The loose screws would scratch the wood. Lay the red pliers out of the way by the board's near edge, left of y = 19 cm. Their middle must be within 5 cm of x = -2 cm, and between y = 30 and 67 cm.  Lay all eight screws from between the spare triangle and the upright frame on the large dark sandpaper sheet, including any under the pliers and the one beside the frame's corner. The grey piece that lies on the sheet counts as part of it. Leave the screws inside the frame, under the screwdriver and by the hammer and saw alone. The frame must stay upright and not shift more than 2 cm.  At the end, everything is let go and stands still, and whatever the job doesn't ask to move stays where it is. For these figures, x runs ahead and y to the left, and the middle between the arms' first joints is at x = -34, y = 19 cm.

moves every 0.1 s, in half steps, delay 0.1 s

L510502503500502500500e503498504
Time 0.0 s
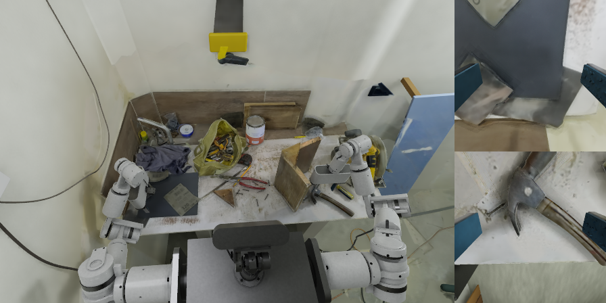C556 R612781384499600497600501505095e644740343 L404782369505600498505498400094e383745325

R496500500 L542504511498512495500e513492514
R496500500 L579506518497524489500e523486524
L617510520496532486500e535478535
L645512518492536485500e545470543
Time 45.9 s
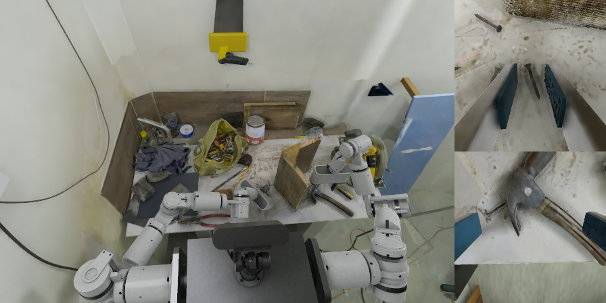C556 R612781384499600497600501505095e644740343 L549799384544583534563499422026e448717341

L500504500
L500502500
L500502500500502500474
L500502500500502500474
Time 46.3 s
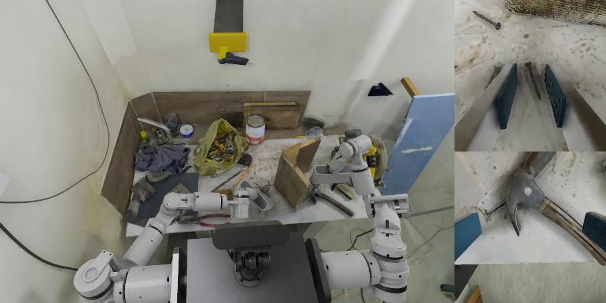C556 R612781384499600497600501505095e644740343 L549800384544583534562499422026e448717341

L500500500500500500485
hold
hold
hold
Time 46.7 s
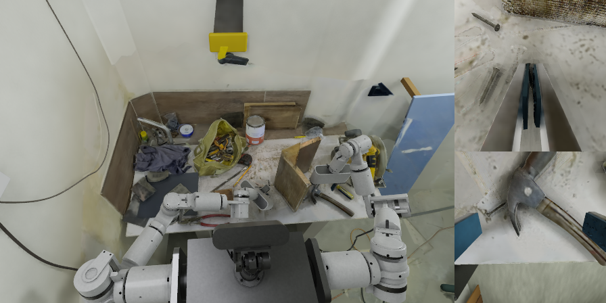C556 R612781384499600497600501505095e644740343 L549799384545583534562499421003e448716341

L493474501
L484448500
L454440505493488508498
L426442506484476516498
L454466505490486510498
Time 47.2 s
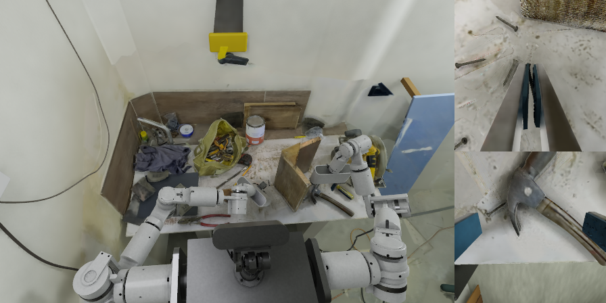C556 R612781384499600497600501505095e644740343 L541790384538586533566499425003e445711344

L492490502
hold
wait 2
L476504510498496504498e491498504
L411518534493484512498e460496515
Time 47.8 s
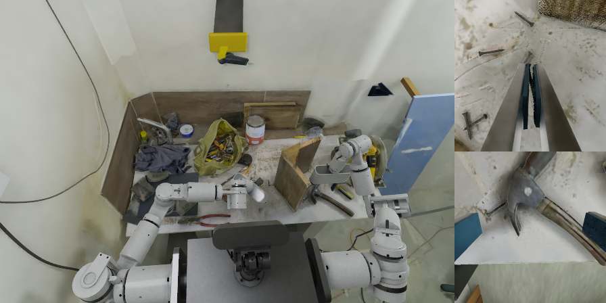C556 R612781384499600497600501505095e644740343 L538787385535588532569498428003e444707345

L330530558487472520498e420494525
L264532561481464526498e384490528
L226528544475458530498e365486522
L216516516471456528498e358482509
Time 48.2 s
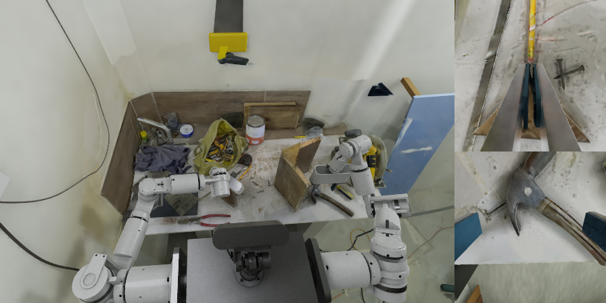C556 R612781384499600497600501505095e644740343 L497794395512596526584504446003e425705350

L232504486471458525498e359482496
L269494468473464520498e375484487
L329490459477474513498e402486483
L401492473487484507498e443492487
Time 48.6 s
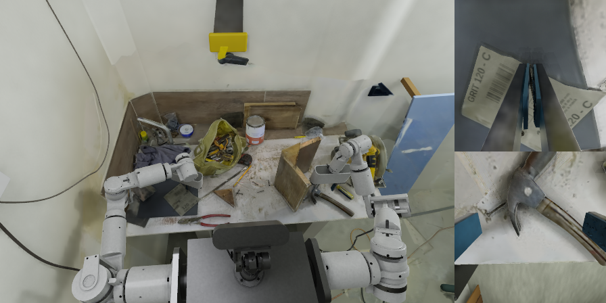C556 R612781384499600497600501505095e644740343 L443794391490599506595511470003e398702349

L465496490496494503498e480496496
L495500497
hold
hold
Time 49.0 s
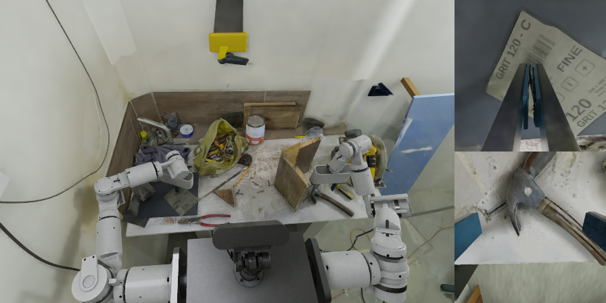C556 R612781384499600497600501505095e644740343 L435793389488599501596512473003e392701348

hold
L500506500
L500514500
L500514500
L500512500
L500506500500500500514
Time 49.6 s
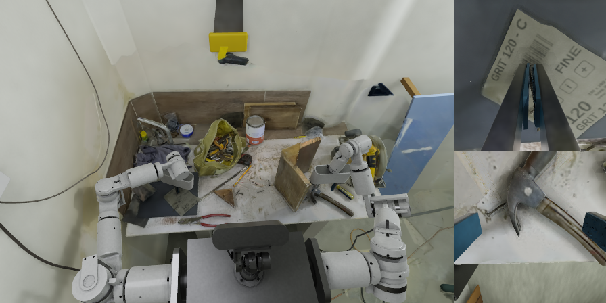C556 R612781384499600497600501505095e644740343 L435795389489599501596511473003e392702348

L500502500500500500512
L500500500500500500505
hold
hold
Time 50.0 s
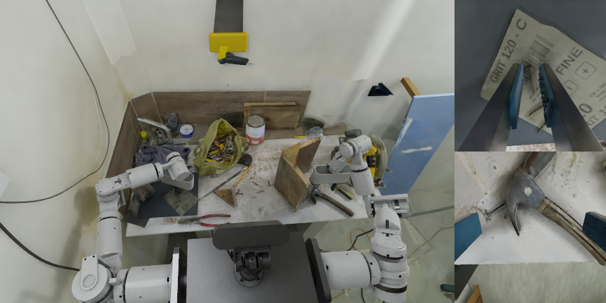C556 R612781384499600497600501505095e644740343 L435796389489599501596511473015e392702348

hold
L509474500500500500508
L515448501500500500508
L544440503500500500507
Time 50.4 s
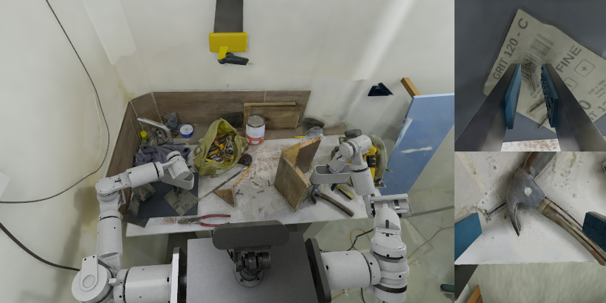C556 R612781384499600497600501505095e644740343 L436793389488599501596512473020e393701348

L570440501
L547466498
L512492500
hold
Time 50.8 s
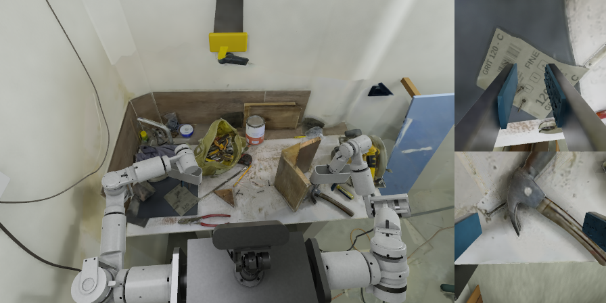C556 R612781384499600497600501505095e644740343 L447783389489599502596511473025e400695350

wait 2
L513506505501504498500e506502501
L551518514504512493500e528510504
L604532522508524486500e553518506
L648542528513534480500e575524504
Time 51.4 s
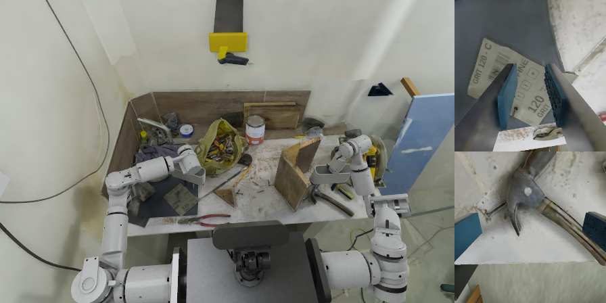C556 R612781384499600497600501505095e644740343 L454785391493600504594508467025e405697351

L684544525518542476500e590528501
L704540518519548474500e601532494
L717530507522550473500e608532486
L719516491524548472500e605530479
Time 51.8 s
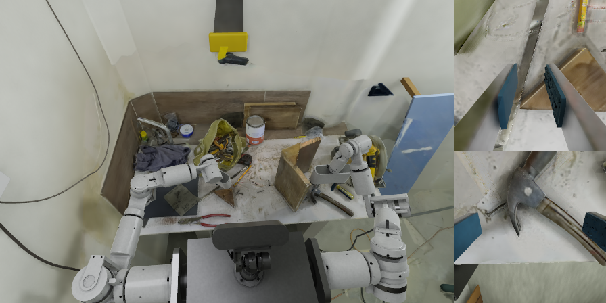C556 R612781384499600497600501505095e644740343 L495794397515597516579498438025e424703350

L703504478523544474500e594526474
L675494472521538477500e579520472
L633490472517528482500e559516475
L579492481510516490500e533508486
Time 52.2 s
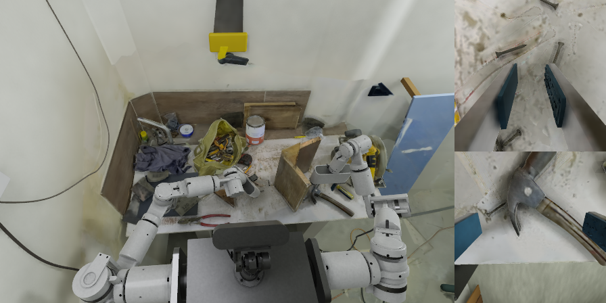C556 R612781384499600497600501505095e644740343 L536794393539589524555498417025e443708345

L527496492505506496500e512502495
L504498497
hold
hold
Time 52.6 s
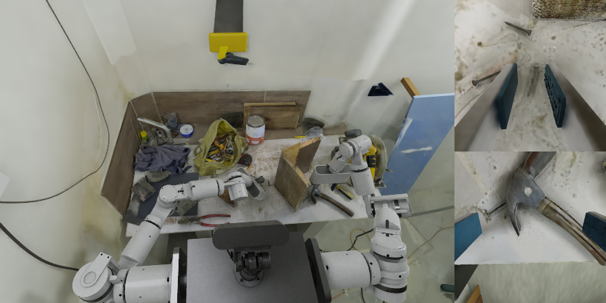C556 R612781384499600497600501505095e644740343 L542794391543587525551500414025e446708344

hold
L503512499
L501524498
L502522496
L501514498
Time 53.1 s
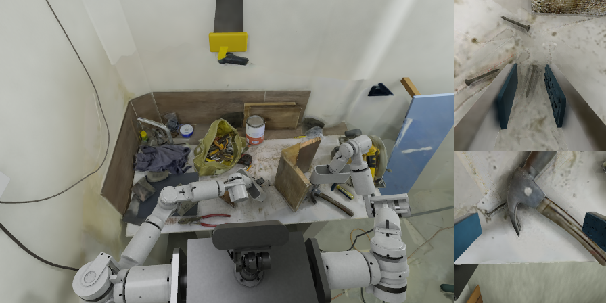C556 R612781384499600497600501505095e644740343 L542797391543587525551499414025e447710343

L501514498
L500510500
L500508500
L500506500
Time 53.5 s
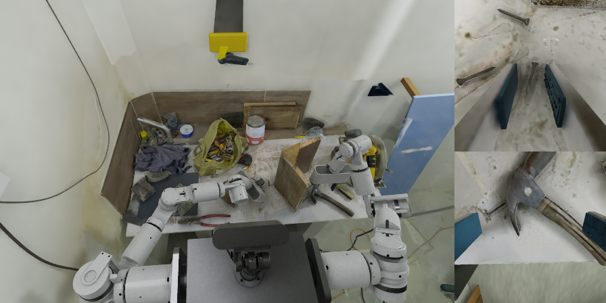C556 R612781384499600497600501505095e644740343 L542799391543587525552499414025e447712343

hold
L500500500500500500474
L501500498500500500474
L500500500500502500485
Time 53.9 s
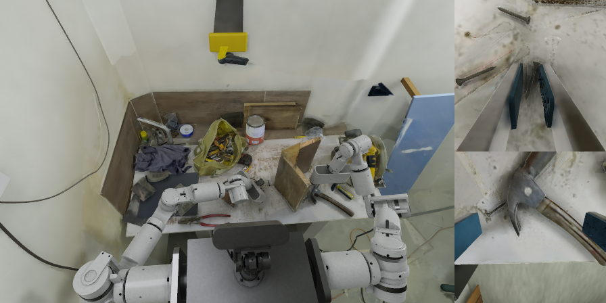C556 R612781384499600497600501505095e644740343 L542800391543587525551500414009e448712342

hold
hold
hold
L492474498
L486448497
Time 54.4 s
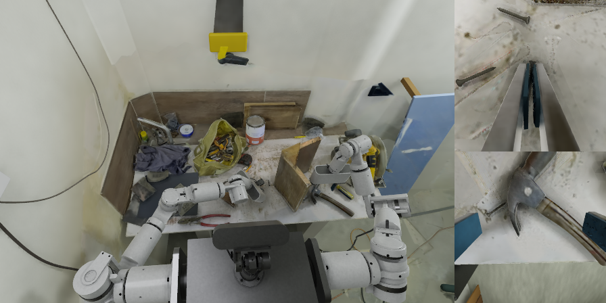C556 R612781384499600497600501505095e644740343 L542799390543587525550500414003e446711343

L455440496
L431440490
L413438492
L408436489
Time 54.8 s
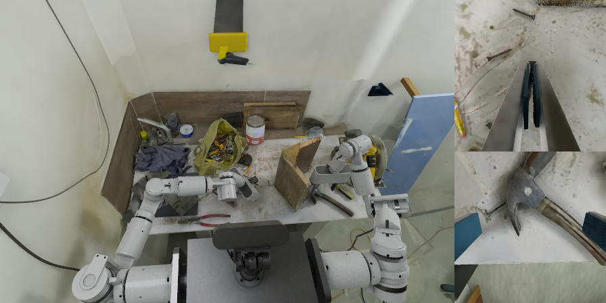C556 R612781384499600497600501505095e644740343 L533789388543587524550499414003e435704349

L447464496
L487492502
hold
hold
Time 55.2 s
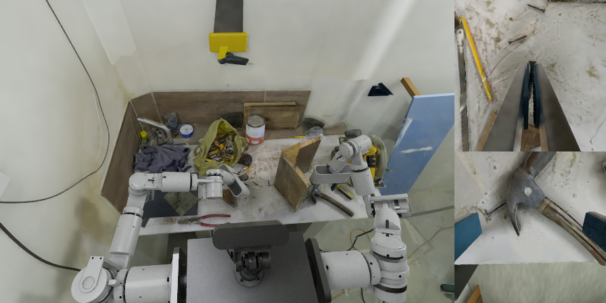C556 R612781384499600497600501505095e644740343 L522780387543586525551500414003e421698351

hold
L478506502499500506498e493498501
L424524502495500518498e471498503
L360542497491500529498e443500501
L310550485485502540498e423500499
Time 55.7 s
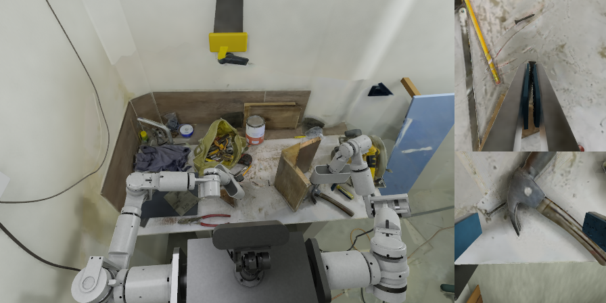C556 R612781384499600497600501505095e644740343 L510784387535591523550502414003e417698351

L284546467481506544498e413500493
L283534446475508541498e410500490
L303520439474508536498e419500486
L347510442478508529498e437500486
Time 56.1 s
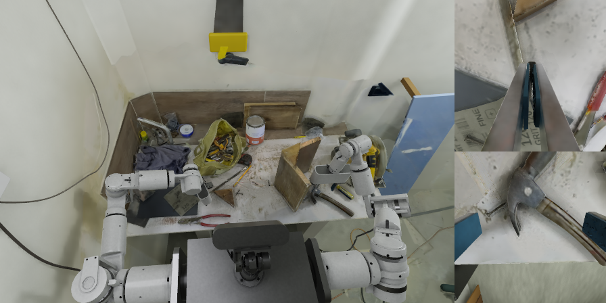C556 R612781384499600497600501505095e644740343 L465793378505600506544503410003e400698350

L410502460486506517498e464500492
L469500486494502506498e486500497
L495500497
hold
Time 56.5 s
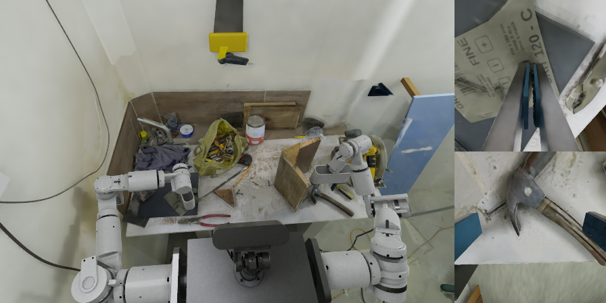C556 R612781384499600497600501505095e644740343 L448793371494600498541500409003e392698348

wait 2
L500506500
L500512500
L500514500
L500512500
L500506500500500500516
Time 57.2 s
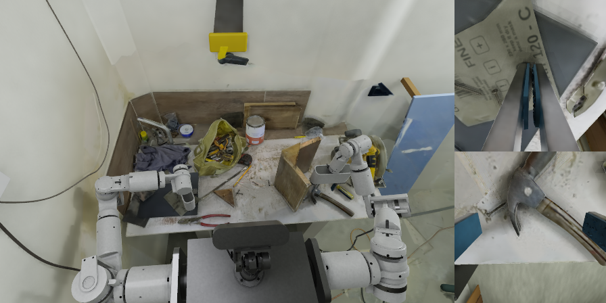C556 R612781384499600497600501505095e644740343 L448795371494600497541500409003e392699348

L500502500500500500516
L500500500500500500509
hold
hold
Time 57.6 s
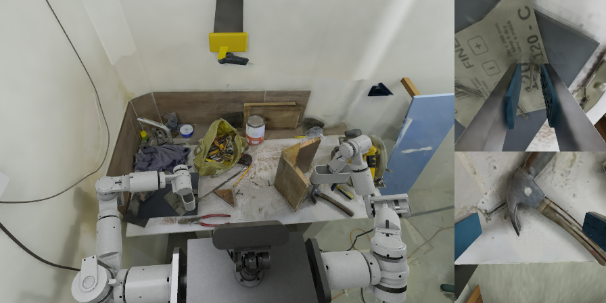C556 R612781384499600497600501505095e644740343 L448796371494600497541500409018e393700348

hold
L508474502
L516448504
L542440514501486498500
L567440518503474499500
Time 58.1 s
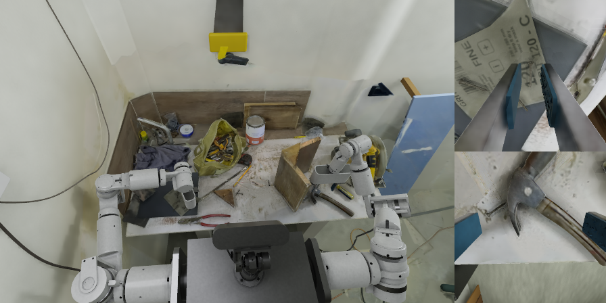C556 R612781384499600497600501505095e644740343 L450791371494600497541500409018e394697349

L583440520502472501500
L590438524502472501500
L551464512502484501500
L513492500
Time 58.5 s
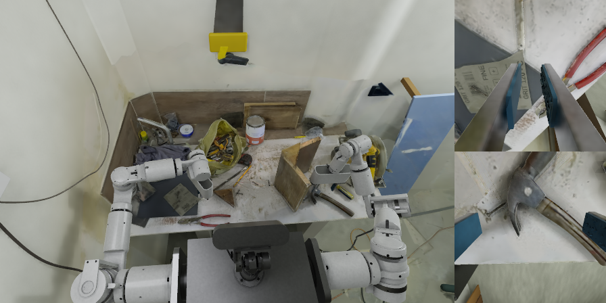C556 R612781384499600497600501505095e644740343 L466778376494600497559501420018e410689352

hold
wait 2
L519510511503494499500e515508501
L569536533510476494500e555528500
L626562553518458487500e599548494
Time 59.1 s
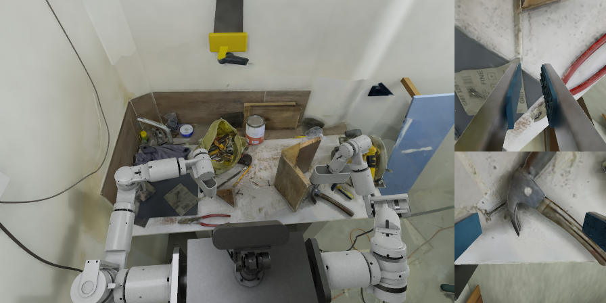C556 R612781384499600497600501505095e644740343 L473778378496600499565502424018e416690351

L661572556521452482500e626558482
L667564545522454480500e628558469
L645546531519462481500e609548463
L595526513512478486500e570530472
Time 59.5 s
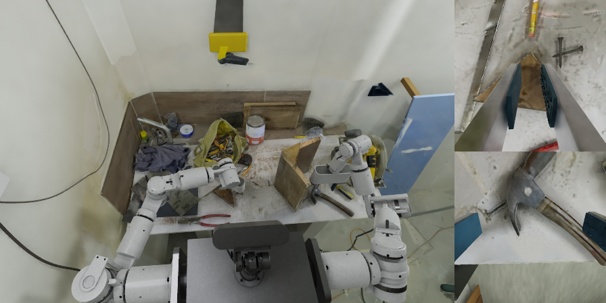C556 R612781384499600497600501505095e644740343 L505792390507599516588502453018e439700348

L535508503505492496500e525512488
L506502501
hold
hold
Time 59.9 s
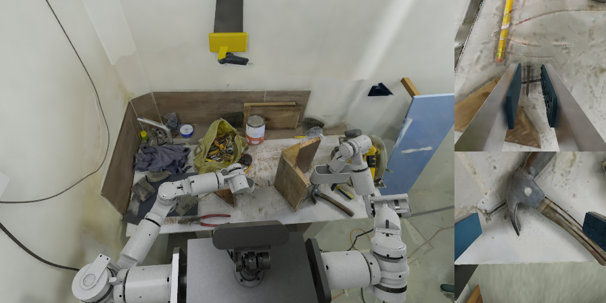C556 R612781384499600497600501505095e644740343 L513794391509598520591500459018e447704345

hold
L497510501
L496522503
L496522503
L499518502
